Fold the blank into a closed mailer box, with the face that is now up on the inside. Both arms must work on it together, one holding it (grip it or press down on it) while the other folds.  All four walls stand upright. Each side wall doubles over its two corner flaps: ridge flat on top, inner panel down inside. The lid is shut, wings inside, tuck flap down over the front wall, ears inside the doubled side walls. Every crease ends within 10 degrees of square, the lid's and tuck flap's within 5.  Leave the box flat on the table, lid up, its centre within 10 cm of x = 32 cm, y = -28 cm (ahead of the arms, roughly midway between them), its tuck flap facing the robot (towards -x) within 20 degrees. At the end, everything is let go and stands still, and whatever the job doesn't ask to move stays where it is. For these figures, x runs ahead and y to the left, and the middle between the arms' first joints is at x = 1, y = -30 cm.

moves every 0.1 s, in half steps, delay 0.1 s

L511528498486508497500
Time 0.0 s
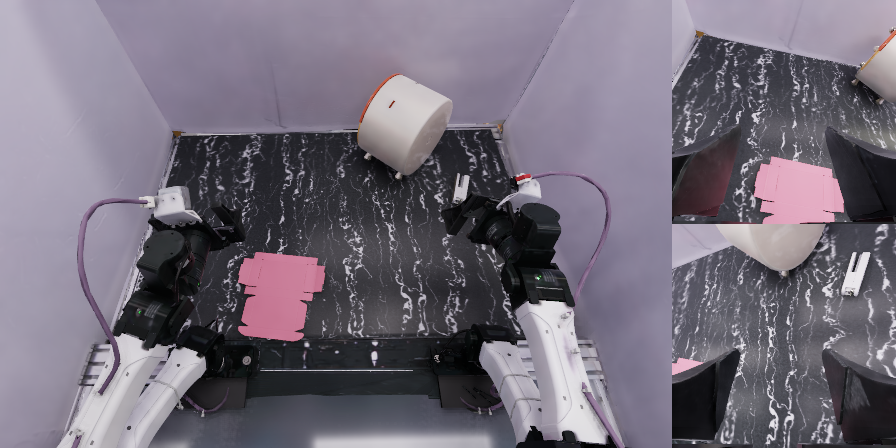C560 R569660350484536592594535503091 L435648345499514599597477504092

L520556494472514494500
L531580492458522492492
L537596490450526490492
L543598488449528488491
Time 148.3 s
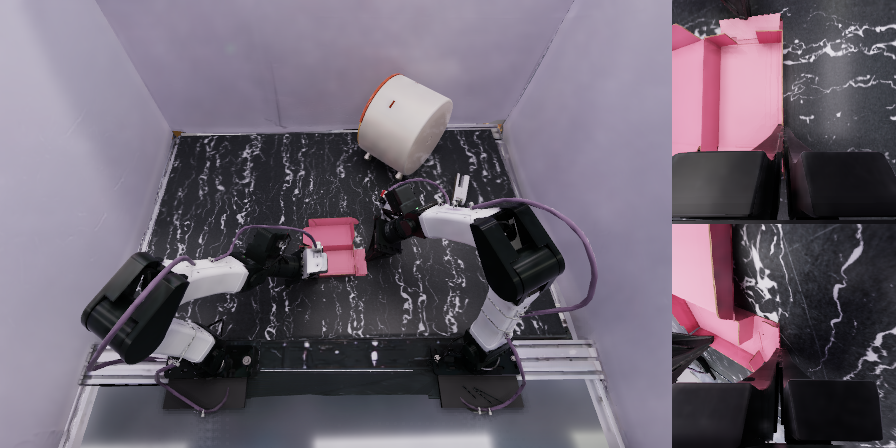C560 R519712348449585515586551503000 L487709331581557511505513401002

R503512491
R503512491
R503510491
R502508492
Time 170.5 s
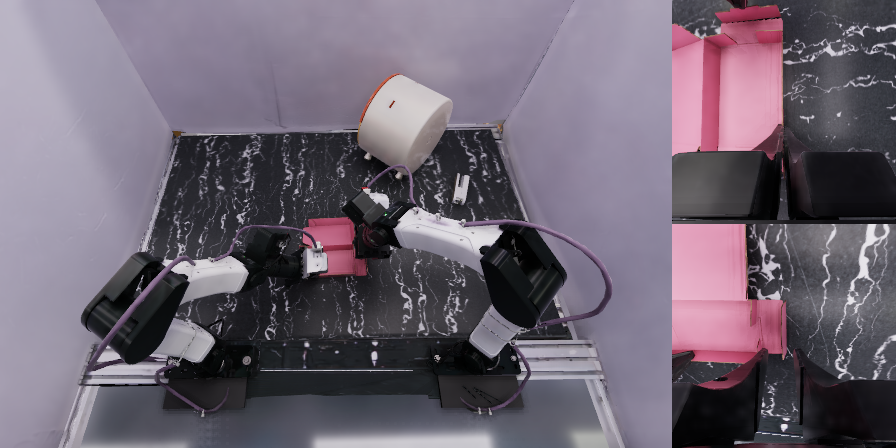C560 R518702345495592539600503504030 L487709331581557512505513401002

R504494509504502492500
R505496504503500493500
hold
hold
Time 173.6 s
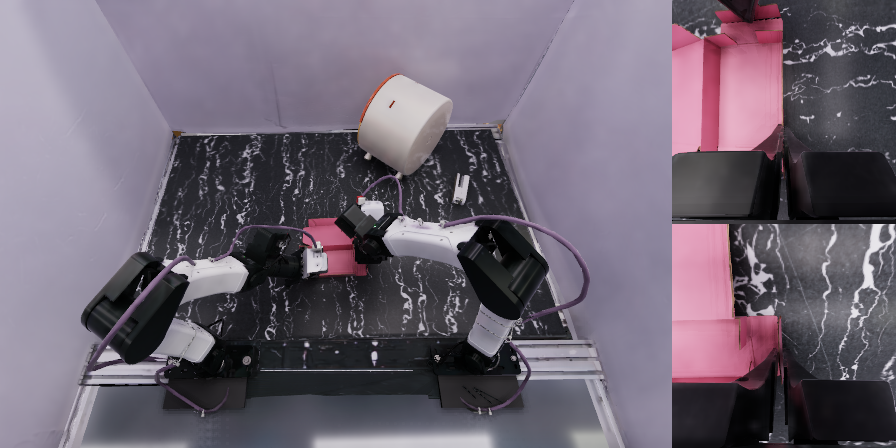C560 R518711346502589545600496502001 L487709331581557512505513401002

hold
hold
hold
hold
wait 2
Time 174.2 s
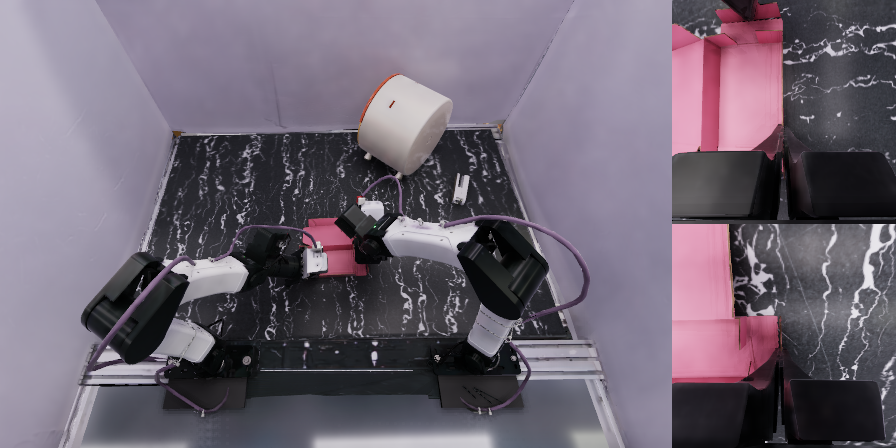C560 R518711346502589545600496503001 L487709331581557512505513401002

hold
R502494499498500504500
R502488499500500507500
R502484499501500512500
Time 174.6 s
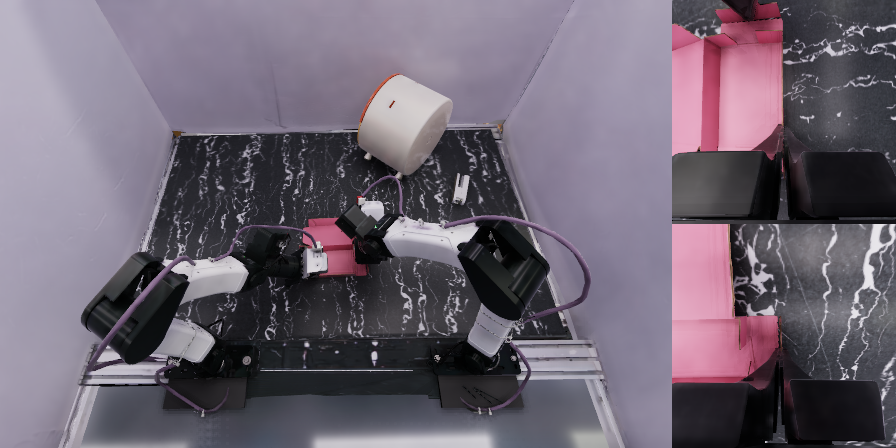C560 R518711346502589545600497503001 L487709331581557512505513401002

R501480497500500514500
R496476498498500516500
R495474496497500517500
R493474497497500517500
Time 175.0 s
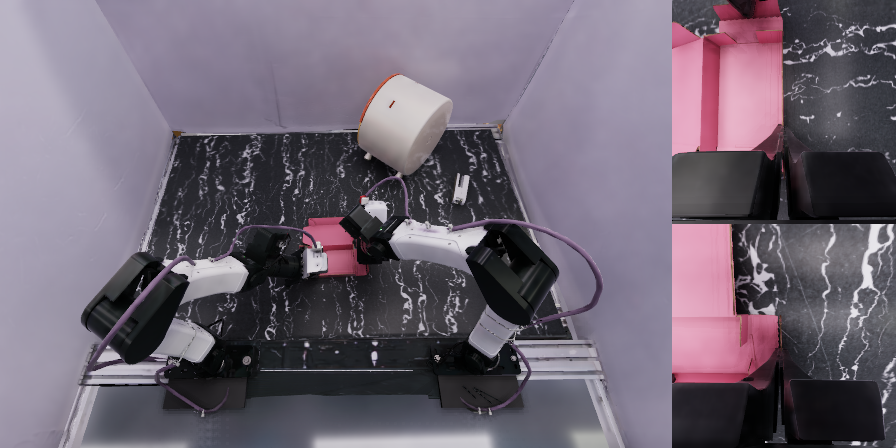C560 R518709346497588547600502503001 L487709331581557512505513401001

R491474497498500518500
R489474498499500517500
R486474497499500517500
R484476498498500518500
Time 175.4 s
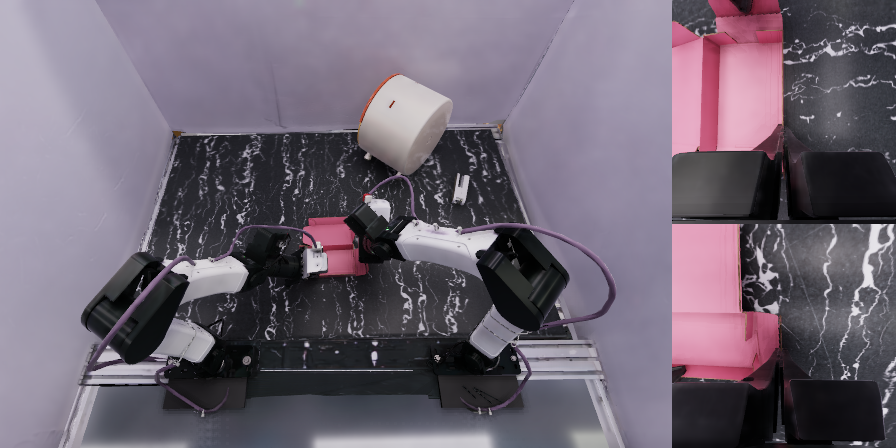C560 R518707346492587548600507503001 L487709331581557512505513401001

R483478499498500518500
R480478499499500520500
R477478498500500522500
R474478498499500524500
